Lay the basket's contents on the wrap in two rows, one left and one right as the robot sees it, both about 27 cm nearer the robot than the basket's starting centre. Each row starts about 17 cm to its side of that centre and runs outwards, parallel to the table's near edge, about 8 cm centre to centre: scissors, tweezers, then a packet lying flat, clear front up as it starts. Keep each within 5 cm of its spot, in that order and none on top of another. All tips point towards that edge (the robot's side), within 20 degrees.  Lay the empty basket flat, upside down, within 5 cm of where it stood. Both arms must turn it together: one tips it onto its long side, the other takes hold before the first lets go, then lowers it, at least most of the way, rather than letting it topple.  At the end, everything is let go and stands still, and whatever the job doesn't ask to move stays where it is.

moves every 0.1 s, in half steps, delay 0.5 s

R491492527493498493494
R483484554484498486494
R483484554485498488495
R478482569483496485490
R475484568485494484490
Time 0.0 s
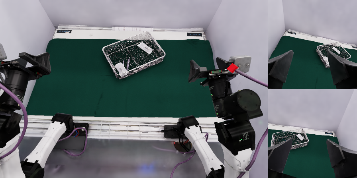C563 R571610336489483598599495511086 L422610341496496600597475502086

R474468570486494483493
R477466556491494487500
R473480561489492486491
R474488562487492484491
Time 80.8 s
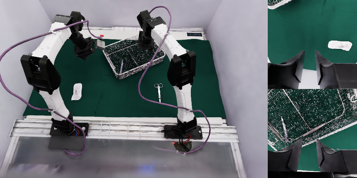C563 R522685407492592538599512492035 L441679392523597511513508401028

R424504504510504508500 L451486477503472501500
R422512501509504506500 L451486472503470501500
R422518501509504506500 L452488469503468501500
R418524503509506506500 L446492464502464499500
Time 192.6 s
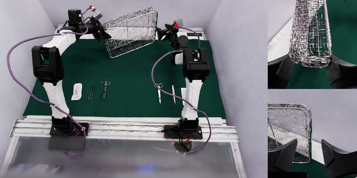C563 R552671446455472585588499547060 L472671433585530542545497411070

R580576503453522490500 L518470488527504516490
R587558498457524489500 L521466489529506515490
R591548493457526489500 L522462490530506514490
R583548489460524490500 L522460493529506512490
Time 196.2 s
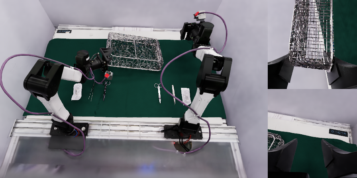C563 R585673440481520596598500519060 L478687404584519550484598489068

R450514468484502501500 L511516491494512499517
R449516462484502501500 L513520491493510504517
R434516457483502499500 L516520495494510509513
R444512462486502500500 L515508497495508503500
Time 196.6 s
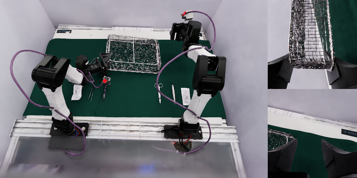C563 R570674438477525594597500523060 L476696403587518547481598497070

R445508459487500499500 L512494504
R451512458486502497500 L513478508500504493500
R441516450483502496500 L514476510500504493500
R454512458486502497500 L513476508500504493500
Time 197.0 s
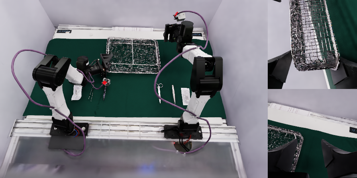C563 R560675435476530592597500525060 L476700402587523544476597496086

R453522454484502498500 L513476508502502492500
R461532454482504495500 L512474507502502492500
R473532458483504496500 L512474507505502492500
R480548465481504496500 L510476505505504492500
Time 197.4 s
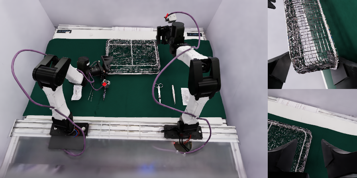C563 R549676431474535590596500528060 L475704401586527543472596494087

R495560474481504496500 L507478503506504494500
R510556482482506495500 L506484501505504497500
R512566485481506496500 L504488500
R508574487480506494500 L502492499
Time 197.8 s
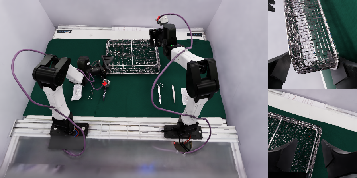C563 R539679426472540588595499531060 L476704401586528542473596492087

R507576486481504496500 L502494499
R507574486481504496500 L500496500
R507564486482504498500
R505554490484504498500
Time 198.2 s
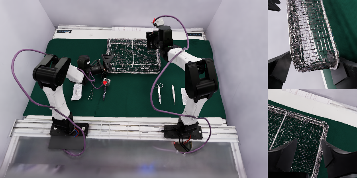C563 R536681424473543586595498531060 L477702402587526542475597493087

R505546490486504497500
R505544490487504499500
R505544490487504499500
R505546490486502497500
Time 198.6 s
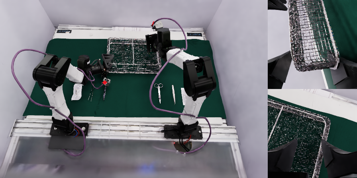C563 R537688424474548584595498531060 L477701402588525541475597494087

R505546490486502497500
R505540490487502499500
R505532490490502499500
R505526490490502499500
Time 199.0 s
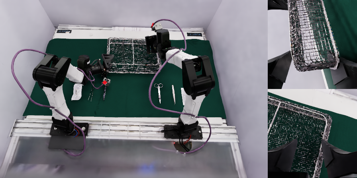C563 R537691424475550583595498530060 L477701402588525541475597494087

R505526490490502499500
R505526490490504499500
R505526490490502499500
R503524491493502500500
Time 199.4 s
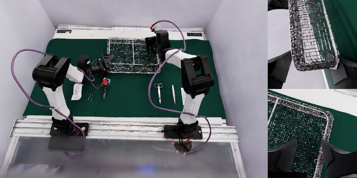C563 R537694424475552582595498530060 L477701402588525541475597495087

R505520492493502500500
R503516493
R504516495
R504514495
R504514495
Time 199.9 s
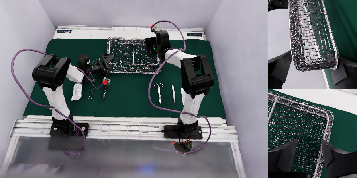C563 R537695423475553581595499530060 L477701402588525541475597495087

R504514495
R504514495
R504514495
R504514495
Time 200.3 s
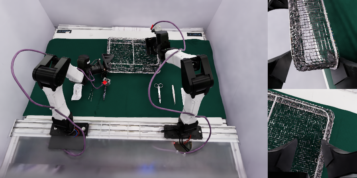C563 R537695423475554581596500529060 L477701402588525541475597495087

R504514495
R504512495
R501512494
R501512494
R501512494
R502512496
R501512494
R501512494
R501510494
R502510496
R502510496
R502512496 L485496503502494499500
R501510494 L470492505502492499500
R501510494 L453488509502488499500
R501510494 L441486512503484498500
R503510493 L428486513502480499500
R503512493 L424492511502480499500
R505512492 L424490511502480499500
R505510492 L422486512502478499500
R504490495502500499500 L425472513504480500500
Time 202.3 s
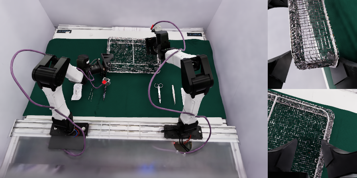C563 R537695423475553581596500529060 L475700403587525543475597495087

R499466498508500502500 L430482510496482500500
R499460498508500502500 L439500506488484500500
R501428497515500505500 L426488507487480501500
R502398496523502506500 L413474513487476499500
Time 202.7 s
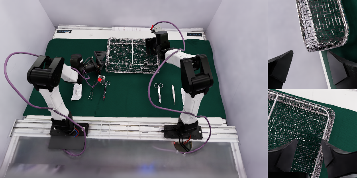C563 R537697423475555580596500529060 L464696407582522553477597495087

R501368476529500508500 L394456514490472499500
R498336463538498511500 L386448512490470499500
R492338481541498512500 L421490503482480498500
R485344507543498515500 L458532498476488496500
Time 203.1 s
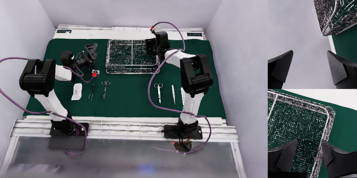C563 R537697422475556579596500530060 L454684411577515562477597504087

R480346510546498516500 L463540495473490496500
R480350494543496515500 L445526493475484495500
R481354496543496515500 L451522494478486495500
R479350509546498516500 L463522498481488496500
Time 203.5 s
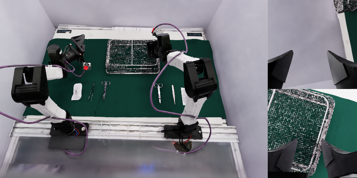C563 R539695414476559577595499530060 L438667414568509573476597510087

R479364523543498515500 L485546503478494495500
R481386526538498514500 L492566503472496494500
R481390526538500514500 L492568503472496494500
R481390526538498514500 L492566503475496495500
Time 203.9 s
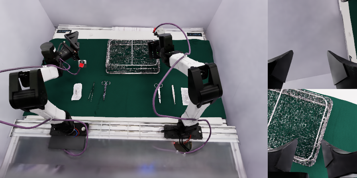C563 R540690410475557579595499530060 L432662413563509577476597509087

R481392526538500514500 L492558503478498495500
R486402526534500512500 L493550504483498496500
R489424526528500510500 L494538502486498497500
R494452523519500507500 L496520500492498498500
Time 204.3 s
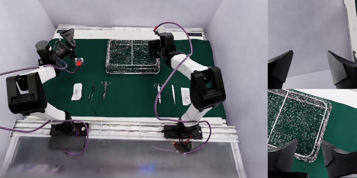C563 R539685409474554580595499531060 L429659413562508578475596509087

R496472519512502504500 L497508499
R497482514507502503500 L497502499
R498488511
R498494508
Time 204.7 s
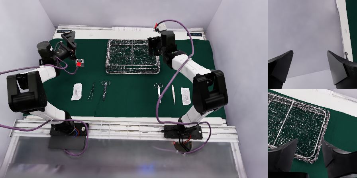C563 R538677409472545585595499532060 L429665413562514578477597501087

R498504504
R500512500
R500514500
R499514498
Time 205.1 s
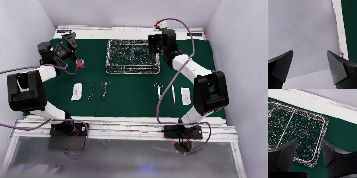C563 R537672411472539587595499531060 L429667413561516577477597498087

R499510498
R501506497
R501504497
R501504497
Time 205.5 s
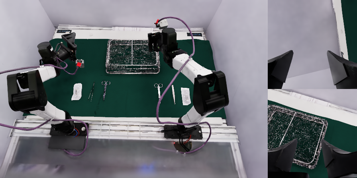C563 R537670412472538588595499531060 L428667413561516578477597498087

R501504497
R501504497
hold
hold
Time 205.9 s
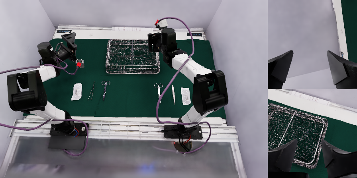C563 R537671413472538588595499531060 L428667413561516578477597498087

hold
hold
hold
hold
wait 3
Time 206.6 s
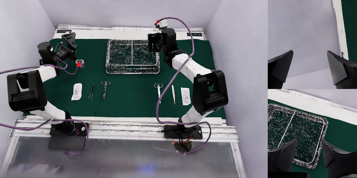C563 R537672412472539588595499531060 L428667413561516578477597499087

hold
hold
hold
hold
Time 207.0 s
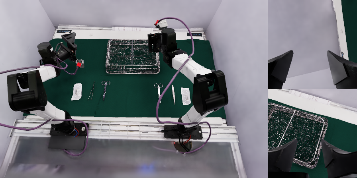C563 R537672412472539588595499531060 L428667413561515578477597499087

done
